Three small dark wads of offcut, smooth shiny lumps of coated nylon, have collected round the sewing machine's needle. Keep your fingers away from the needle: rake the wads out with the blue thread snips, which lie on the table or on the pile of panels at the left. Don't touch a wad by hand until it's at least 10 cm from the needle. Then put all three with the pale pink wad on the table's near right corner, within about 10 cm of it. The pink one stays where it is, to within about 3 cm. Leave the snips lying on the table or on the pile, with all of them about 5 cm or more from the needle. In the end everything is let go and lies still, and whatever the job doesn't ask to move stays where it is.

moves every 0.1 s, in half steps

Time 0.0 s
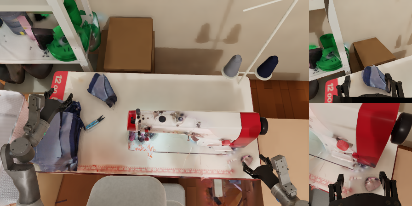C567 R594750297471558576593499537073e572712179 L406717356527525593596504471072e393738225

R482506498498494500500 L506522497494506503466
R464512497498486498500 L511546493485512509466
R426524496496472498500 L515576489475520514478
R400536493492464497500 L521596488470526517495
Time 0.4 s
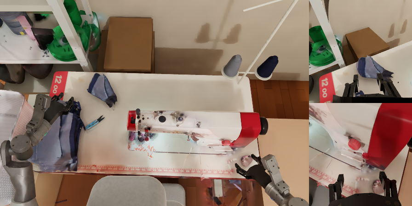C567 R584754297462560570588498548073e574711179 L409727355535538586591506460039e386733226

R378542491492456495500e540472505 L525620484464530521500
R368544491492452495500e551472514 L530634481458534522500
R364546490490452495500 L530638481456536524500
R364540496492454495500 L528634482458536526500
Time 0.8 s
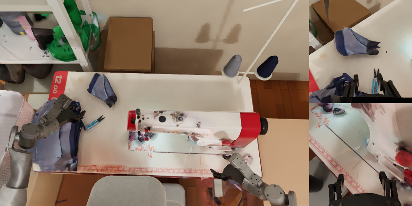C567 R559763295445566551567499574073e583708184 L416754351545566560577505437039e374722234

R363534506496454498500 L523620484462534523500
R363530510496456498500 L519602488466530519500
R362528516498458498488 L515576493475522516500
R360524522500458498488 L512558497481516512500
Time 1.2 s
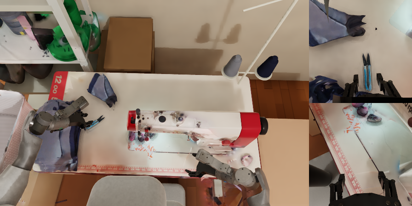C567 R531770297434568530542500591065e593712200 L420774347545583534563498423039e370717247

R376520523500462498492 L506528501492508505500
R387516524500466498500 L504508502
R418510519502476498500
R440504515502484500500
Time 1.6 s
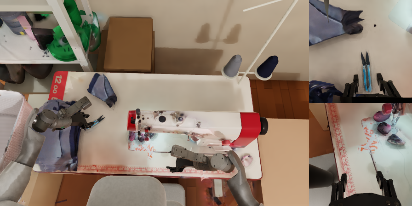C567 R511774301430570516523500597061e595720219 L420777347544584531562497421039e371717250

R471502508500492500500
R490500505
hold
hold
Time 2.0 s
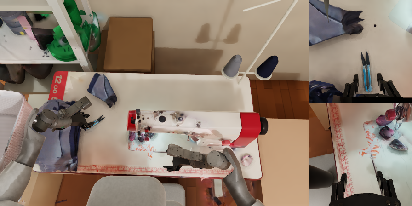C567 R509774301430570515520500598061e594722222 L420777347544584531562497421039e371717250

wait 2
L504516502
L508532503502500502500
L512550501
L514560501500498504500
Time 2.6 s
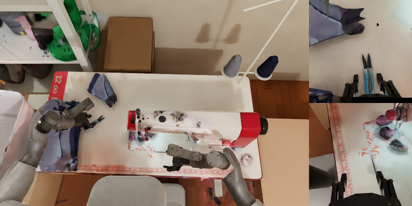C567 R509774301430570515520500598061e594722222 L422783349543584533562499422039e373720251

L510552499
L508536497
L500520498500500500461
L500508498500500500461
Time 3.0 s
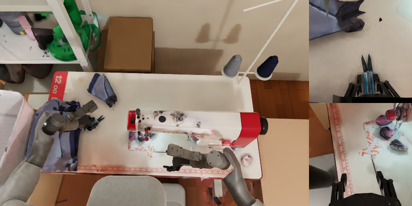C567 R509774301430570515520500598061e594722222 L423789349542584533562500422020e376722251

L498504498498500500475
L498502498498500500486
L498502498500500500486
L498502498500500502486
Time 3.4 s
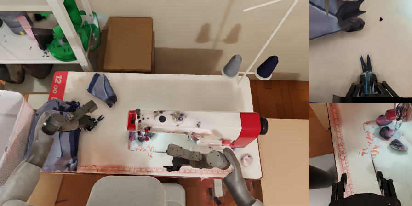C567 R509774301430570515520500598061e594722222 L423789349542584533562499422016e376722251

L500502496
hold
hold
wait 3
L506488497500504500490
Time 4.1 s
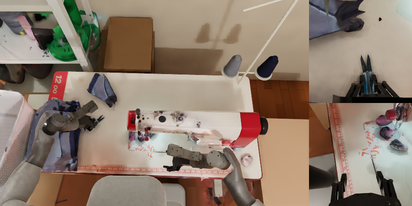C567 R509774301430570515520500598061e594722222 L424789349542585533562499422016e375722251

L512476495500506500490
L533476495500522500490
L549482494502536498490
L565488490502550498490
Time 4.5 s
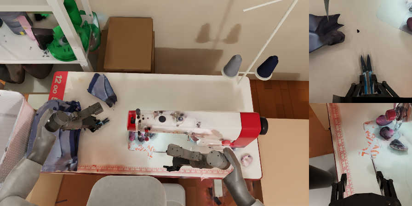C567 R509774301430570515520500598061e594722222 L432786345548585523545498411016e375720255

L575494486502560500490
L571498490502552500490
L559502495502538500490
L536510499502520498490
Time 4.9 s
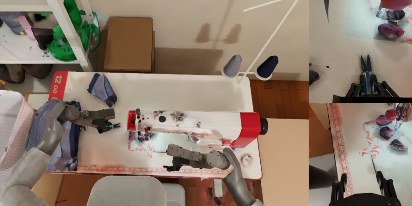C567 R509774301430570515520500598061e594722222 L444788342553585507514499401016e379720264

L522514502500506498490e502490518
L506510503500500500520e495486512
L498502504502502502520
L496500504502500500516
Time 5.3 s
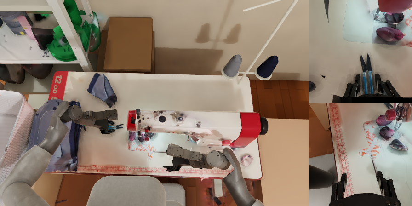C567 R509774301430570515520500598061e594722222 L446789342553584506512499401032e379719266

L498498504
hold
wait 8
L492496499501500492500
L482494496502500482500
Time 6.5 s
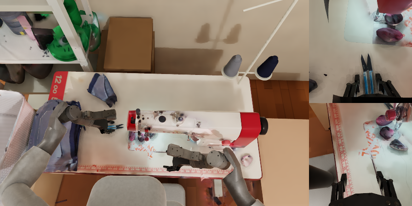C567 R509774301430570515520500598061e594722222 L445788342557582507512500401034e378719265

L462498493504498472500
L455500490505496462500
L457508492503496470500
L464514493502496480500e491494489
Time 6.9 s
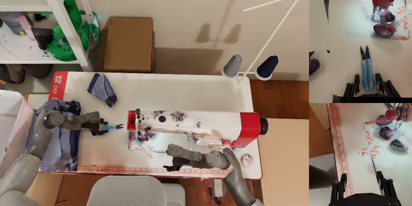C567 R509774301430570515520500598061e594722222 L438788341574566510514500401034e375719259

L484508497501498488466e492492499
L490510497500500500466
L502498502500502500479
L502498500500502500487
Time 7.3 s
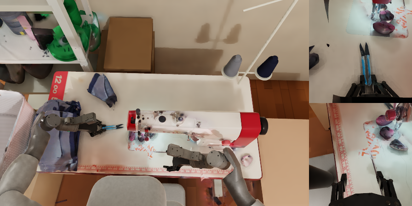C567 R509774301430570515520500598061e594722222 L437789340576564510514500401014e374718259

L502498502500500500487
L502500500502500500487
L502500500
hold
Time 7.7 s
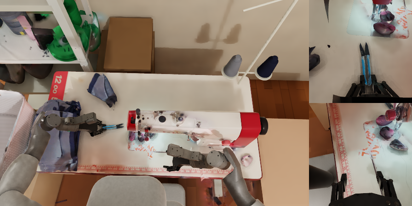C567 R509774301430570515520500598061e594722222 L437789341576564511514500401014e374718258

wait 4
L510492495504500502490
L521486492510498503490
L533486485523496508490
L538492477531496513490
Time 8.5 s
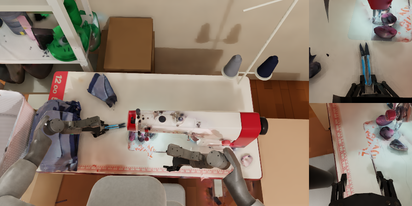C567 R509774301430570515520500598061e594722222 L441787340572566522517514402014e371716253

L543494466527498510490
L539496463521496508490
L531498465512496503490
L527500464504496500490
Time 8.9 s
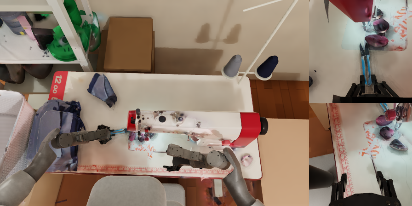C567 R509774301430570515520500598061e594722222 L448786334568566533519527406014e367713246

L521500466
L522500460500502500490
L520500456498506500490
L522500450498506500490
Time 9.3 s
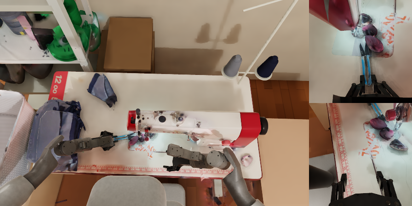C567 R509774301430570515520500598061e594722222 L452786326569566532517528405014e366711242

L525500446
L525502440
L525502440
L527502440
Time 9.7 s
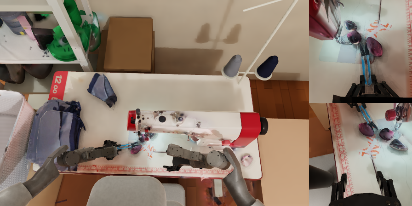C567 R509774301430570515520500598061e594722222 L457786315569566531517528405014e364707239

L527502440500502500490
L527502440
L523502448
L522500456
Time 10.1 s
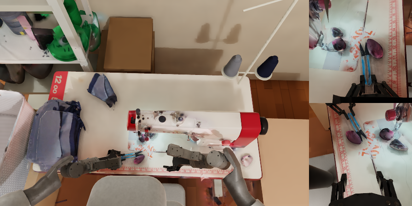C567 R509774301430570515520500598061e594722222 L462786305569566531516528405014e363705236

L503496486
L489494511
R484502499500496500500 L464488543512498503490
R470504499500492500500 L449482560524496506490
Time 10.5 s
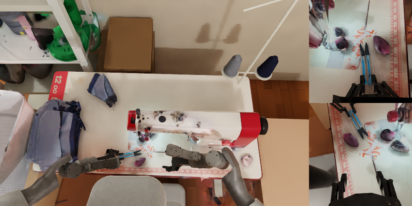C567 R507774301430570513518500598061e593724224 L459784308568564535516533407014e362703236

R440504499500482502500 L446488564533494509490
R418506501500476502500 L453496558539492509490
R405506502502474500500 L474506550539492509490
R405506502502474500500 L490514545539494511490e520548480
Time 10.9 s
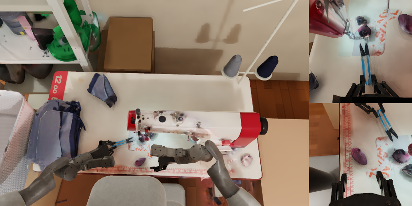C567 R491777300429570501502500600061e587730235 L451783321562556556516560422014e362702235

R428502502500480502500e472514566 L501514534528494506490e522550482
R451502504500488502500e488502551 L500512524518494504490
R482504504502494498500 L501506514510496503490
R494500501 L502502504
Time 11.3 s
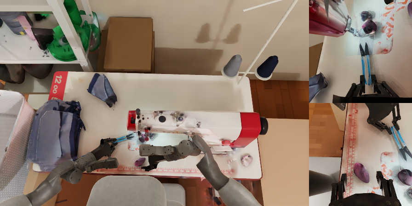C567 R482777301428570496494500600061e583732244 L451785324558551563516569430014e365709233

L500498504
hold
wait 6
R494514499500500500505 L512502501506504501490
R488530499500500500505 L524504502510506503490
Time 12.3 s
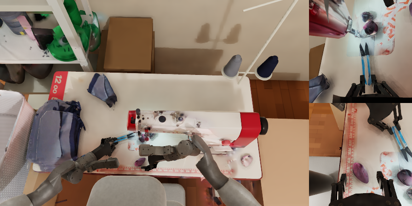C567 R482779301429570496494499600063e582732244 L452785325559549564515572432014e365710233

R482546494 L530506499510506503490
R481554492 L530504501510504501490
R483544490 L528504498
R487532493 L524504496
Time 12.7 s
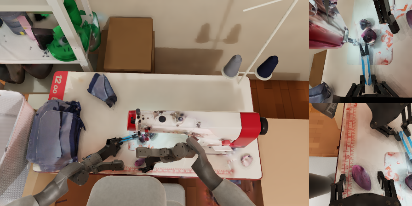C567 R478787301429570496494499600065e579735244 L458786325560546566513575435014e368715233

R494516495498500502460 L524502496
R498508496498500500460 L526500496
R498502498498500500460 L526498496
R498502498500500500467 L526498496
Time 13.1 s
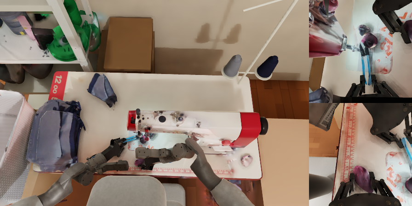C567 R478789301428570496494500600030e579735244 L463786325560546566513575435014e370718233

R500502498500500500472 L526500496
R500502498500500500472e508494505 L526500496
R500502498500500500472e508494505 L516500497
L506498499
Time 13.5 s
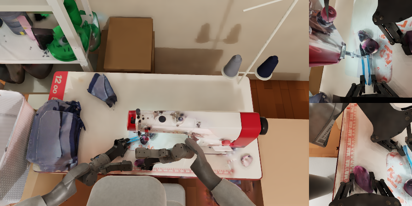C567 R478789300428570496494500600030e579735244 L466786325560546565513575435014e372720233

hold
hold
R504484500
R506466499
R518450502500504502490 L503500486496504500490
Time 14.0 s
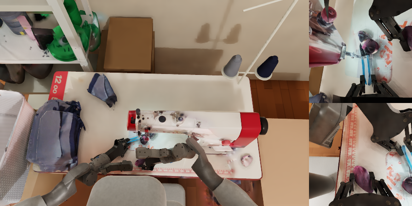C567 R479785300429570496495500600030e581733243 L467785324560546565513575435014e372720233

R534446503500506502490 L506500474492508499490
R566466498500512500490 L509500463486508499490
R589484496500518500490 L512502457482508496490
R613498494500524500490 L514502457482508496490
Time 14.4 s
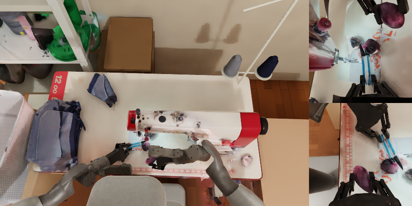C567 R494778300428569504505500600030e591726235 L469785317565552556510568427014e370717233

R623500493500526500490 L514502457484508497490
R633504490498528498490 L512500457484508497490
R633504490498528498490 L512500457486506499490
R635506490498528498490 L511500463488506499490
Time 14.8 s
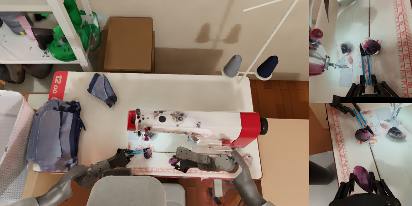C567 R520778300430569518525499597030e602711220 L471785309568556548507560420014e368715233

R636506488498526500490e524426430 L511502463486506499490
R636508486498524498490e510442435 L495498494488498499490
R636508486496522498490 L480492524490492497490
R636508486496520500490 L461490555488476497490
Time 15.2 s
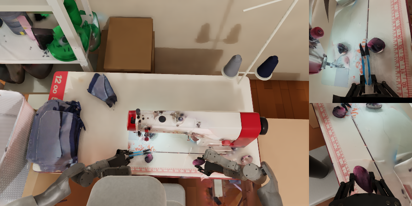C567 R547778298434569528539499592030e605699208 L470785310567559545512551415014e367714233

R637506490498518500490 L448494572486462497490
R635504492498516500490 L458494563488466497490
R633502494500516500490 L468498545490474497490
R613502514500522500490 L484498525494486499490
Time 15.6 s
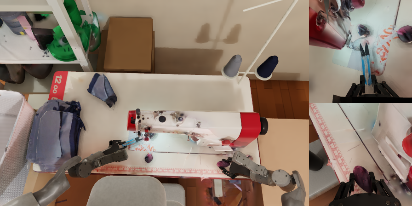C567 R574778297437569535549500587030e604697204 L462784321558562553531544416014e368715233

R594502532500526500490 L493500509
R566502554500528500490 Le505506492
R549504564502528500490 Le505506492
R520522550502518500490
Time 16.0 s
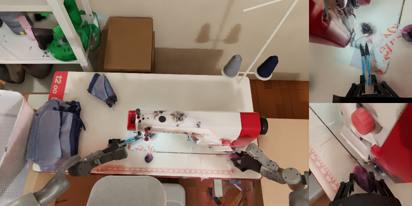C567 R586780306445570546564500577029e604699206 L461784322557562554531544416014e369716233

R503540532502510500490
R496542518
R495536512
R497520508
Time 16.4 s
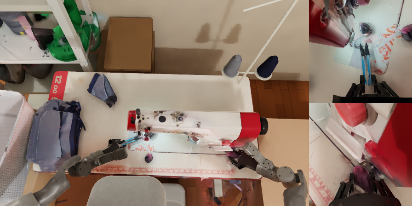C567 R586788309446570547566500575029e604703210 L461784321557562553531544416014e369716233

R497506506
hold
hold
hold
R500500502500500500516
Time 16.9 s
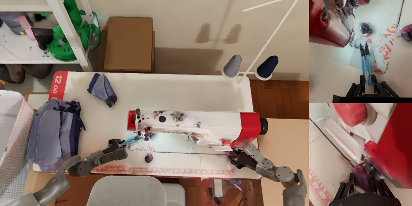C567 R586788310446570548566500575030e604703210 L461784321557562553531544416014e369716233

R500500500500500500516
R500500500500500500513
hold
hold
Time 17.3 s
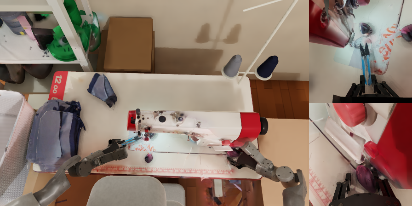C567 R586788310446569548566499575044e604703210 L461784321557562553531544416014e369716233

hold
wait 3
R502484498
R502468496
R499452492
